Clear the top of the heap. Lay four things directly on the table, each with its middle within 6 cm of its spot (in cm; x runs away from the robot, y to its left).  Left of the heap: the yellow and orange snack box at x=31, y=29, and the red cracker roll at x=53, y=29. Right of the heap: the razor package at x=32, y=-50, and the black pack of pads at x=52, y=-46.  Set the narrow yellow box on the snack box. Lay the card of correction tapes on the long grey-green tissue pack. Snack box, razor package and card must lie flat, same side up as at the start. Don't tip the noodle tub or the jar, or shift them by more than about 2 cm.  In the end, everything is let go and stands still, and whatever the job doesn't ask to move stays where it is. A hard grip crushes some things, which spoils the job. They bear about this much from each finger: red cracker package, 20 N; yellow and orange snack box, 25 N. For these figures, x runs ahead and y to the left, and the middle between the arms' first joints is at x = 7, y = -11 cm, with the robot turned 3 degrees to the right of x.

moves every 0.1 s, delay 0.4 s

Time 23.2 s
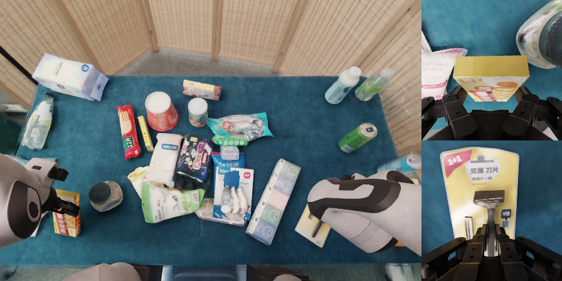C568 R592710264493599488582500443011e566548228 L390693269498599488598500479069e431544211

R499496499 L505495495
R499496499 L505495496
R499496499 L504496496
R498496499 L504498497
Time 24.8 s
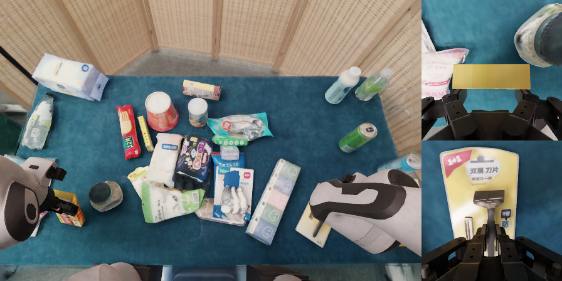C568 R592708264492599488582500443011e567547226 L391691269497599490598501479069e434545206

L497500503
L497500503
L498501508
L498502513500499500500
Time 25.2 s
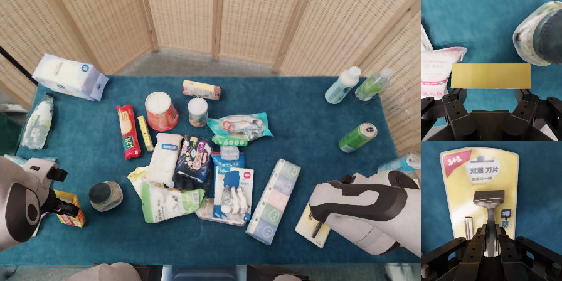C568 R592708264492599488582500443011e567547225 L391691268498599489598500480069e434545206

L498505520500497500500
L498508526500495500500
L496512529500493500500
L494515531500492500500
L492518528500492500500
L491519524500493500500
L492519517500495501500
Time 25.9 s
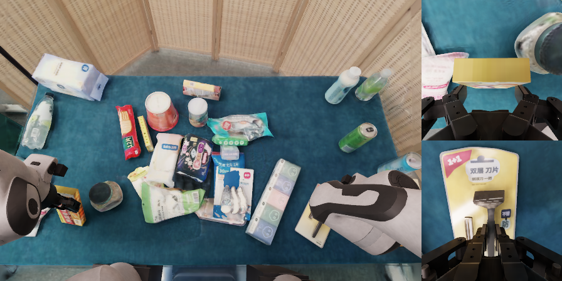C568 R592708264492599488582500443011e567547225 L391692272498599489599500483069e432545210

L494517512
L497516506
L498514502501501501500
L497513493501504501500
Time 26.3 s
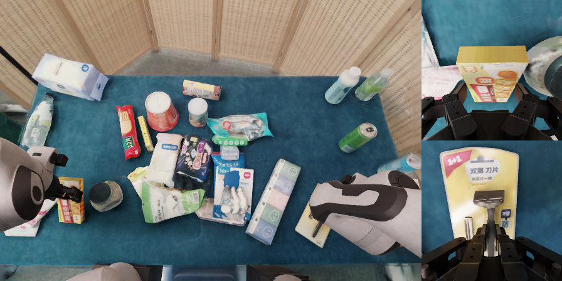C568 R592708264492599489582500443011e567547225 L390696278499599489600500491069e426545221

L497512486501506501500
L497511476500509501500
L497509470499510501500
L496505475500509501500
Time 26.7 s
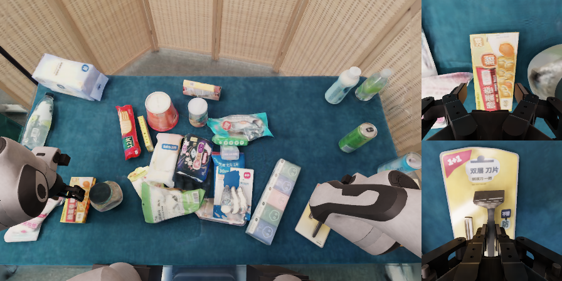C568 R592708264492599489582500443011e567547225 L389701279500599488600499494069e423546228

L497505479500509501500
L498505483501509501500
L498504487501508501500
L499507491502506501500
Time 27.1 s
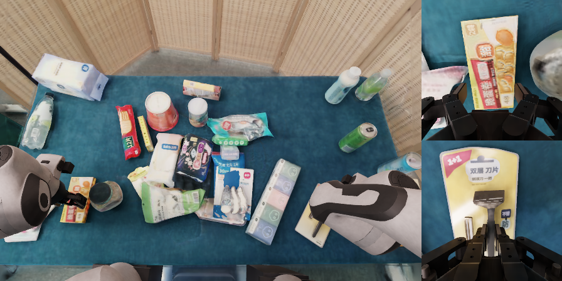C568 R592708264492599489582500443011e567547225 L389704274499599486599499489069e421546229

L499509495502505501500
L499509497502504500500
L498510498
L498511499
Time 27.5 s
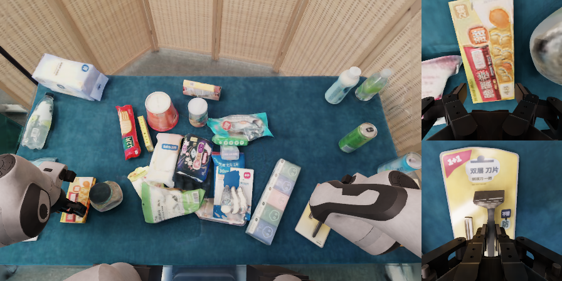C568 R592708264492599489582500443011e567547225 L390706269498599484598499483069e420546229

L497509499
L496510499
L497511499
L497510499
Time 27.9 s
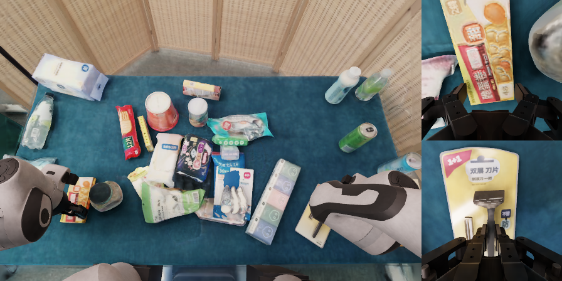C568 R592709264492599488582500443011e567547226 L390708268498599485598499480069e419547231

L498509499
L498507499
L499506499
L499505500
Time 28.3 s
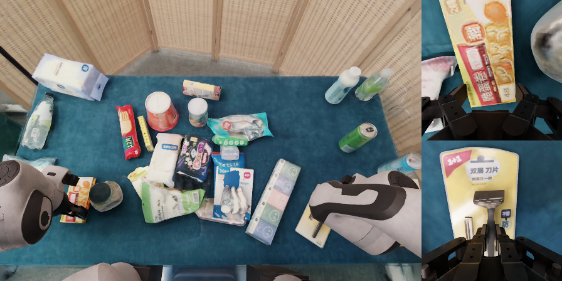C568 R592709263492599488582500443011e567547226 L390709268497599486598500480069e418547232

L499505500
L499504500
L499504500
L499503500
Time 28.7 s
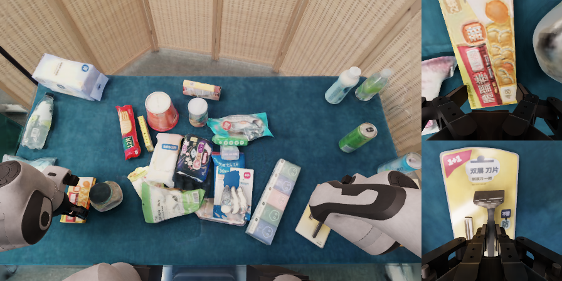C568 R592709263492599488582500443011e567547226 L390710268497599486598500480069e417548234

L499502500
L499502500
L499502500
L499496500500500500510
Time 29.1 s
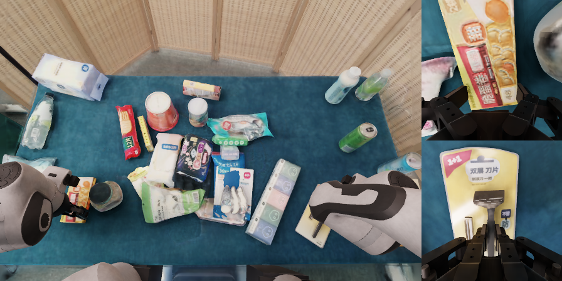C568 R592709263492599488582500443011e567547226 L389711268497599486598500479069e416548234

L498491501500500500510
L499490502502497500509
L499488503505494499500
L500490505506493499500
L500491506508493499500
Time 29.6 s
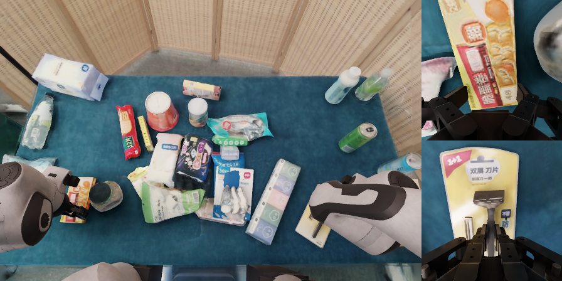C568 R592709263492599488582500443011e567547226 L389711268497599486598500479074e416548235

L502494504506496500500
L503498502505498500500
L502499501
L502501501
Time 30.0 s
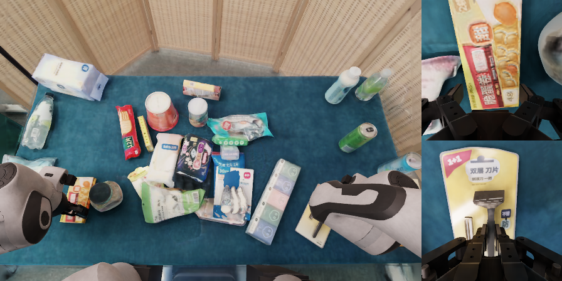C568 R592709264492599488582500443011e567547226 L389710269499599488599500486079e416548235

L501503500
L501503500
L500503500
hold
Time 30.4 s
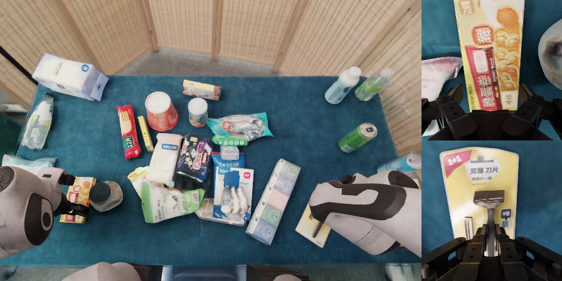C568 R592709264492599488582500443011e567547226 L389711269499600492599500489079e416548235

L499499501
L498498502
L498497503
L498497502
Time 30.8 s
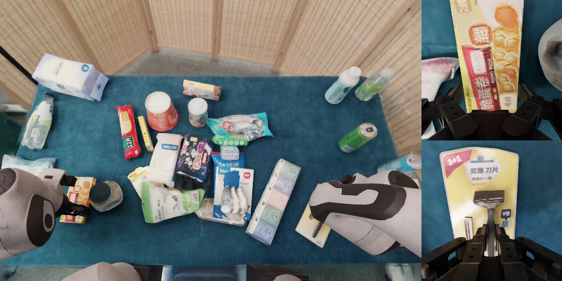C568 R592709264492599488582500443011e567547226 L390712269500600492599499489079e415549237

L499497501
L499497501
L499497501
L500497501
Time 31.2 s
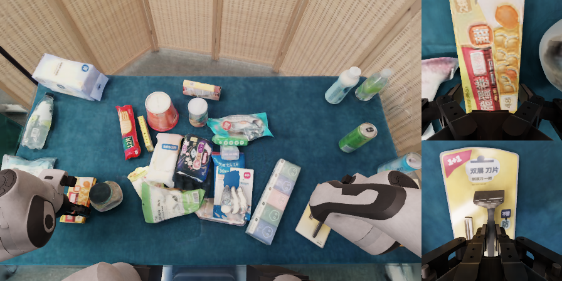C568 R592709264492599488582500443011e567547226 L390713269500600493599500489079e414549237

L500497501
L500497501
L500497500
L500497500
L500498500
hold
L501499498
L502500498
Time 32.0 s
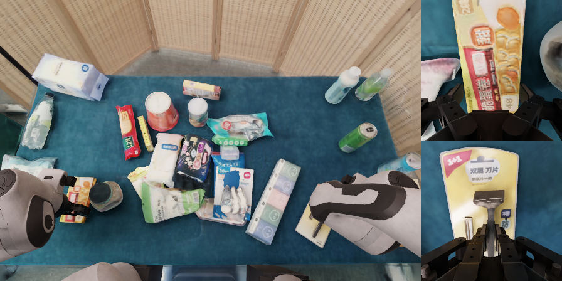C568 R592709264492599488582500443011e567547226 L389712270499600493599500489079e414549237

L502500497
L502500497
L502500498
hold
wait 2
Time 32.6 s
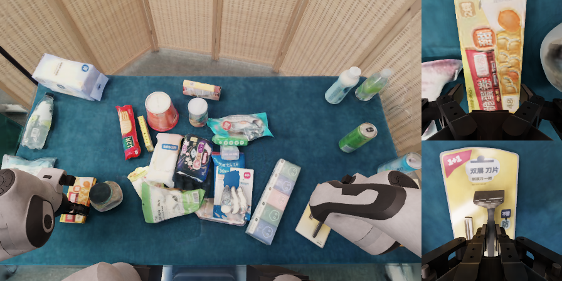C568 R592709264492599488582500443011e567547226 L389712270499600494599500489079e414549236

hold
L501500500500500500489
L501500500500500500489
L501500500500500500490
hold
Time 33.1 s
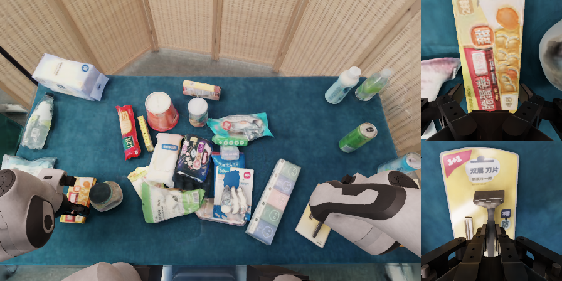C568 R592709264492599488582500443011e567547226 L389712270499600493599500489079e415549236

hold
hold
L501498500
L501496500
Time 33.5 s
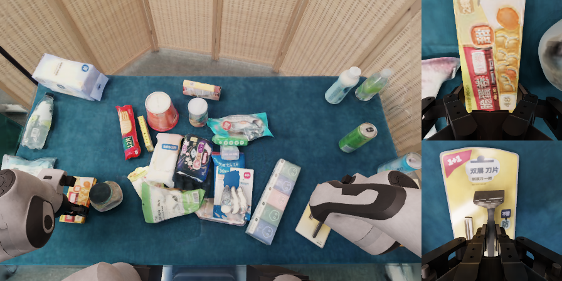C568 R592709264492599488582500443011e567547226 L389712269499600493599500489068e415549236

L501490499
L501484499
L501479495
L501475491500500500500
L502481487
L503488484
L506501486
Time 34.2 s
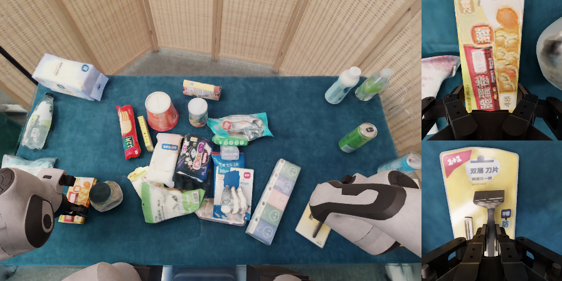C568 R592709264492599488582500443011e567547226 L390710269499600492599500489068e417548233

L508510489e482503497
L508514493e484504513
L506516496
L502516498
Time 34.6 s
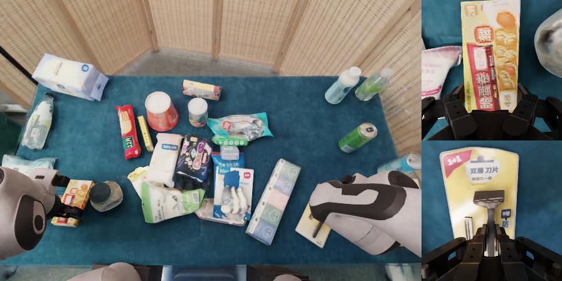C568 R592709264492599488582500443011e567547226 L388704266498600491599501489068e420546224

L496516498
L490514497499500504500
L486515494499501505500
L485516491499501504500
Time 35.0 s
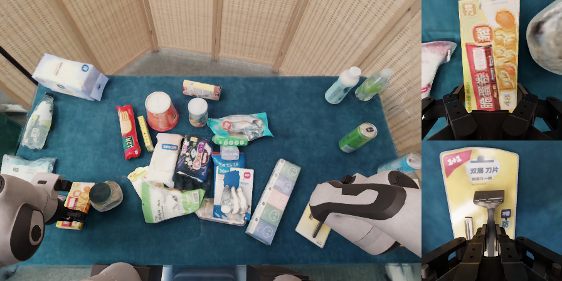C568 R592709264492599488582500443011e567547226 L392706265502600493599497489068e416546221

L486515490
L489512490
L492510492
L495508495
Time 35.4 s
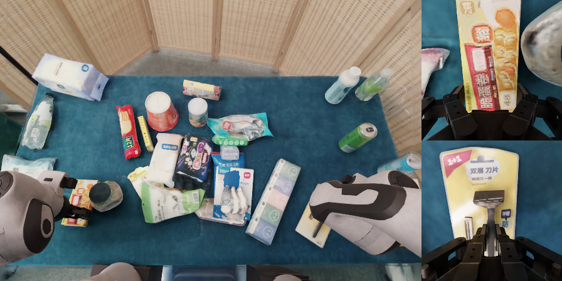C568 R592709264492599488582500443011e567547226 L393708267501600492599498490068e418547227

L497508497
L498508499
L498508499
L498507499
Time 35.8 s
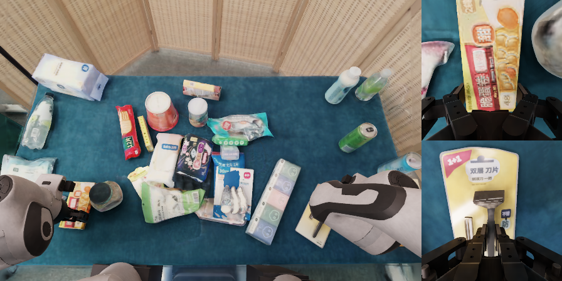C568 R592709264492599488582500443011e567547226 L391710265500600492600500491068e417547231

L497504500
L497502501
L497500501
L497499501
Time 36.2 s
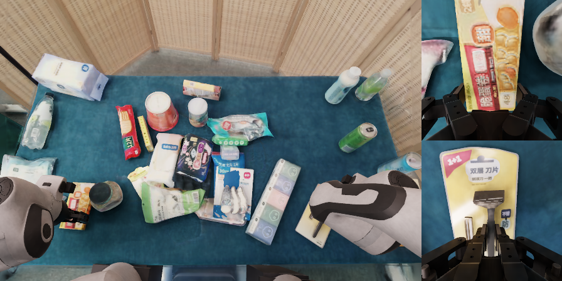C568 R592709264492599488582500443011e567547226 L391711264500600492599500490068e417548232

L497499501
L497499501
L498499501
hold
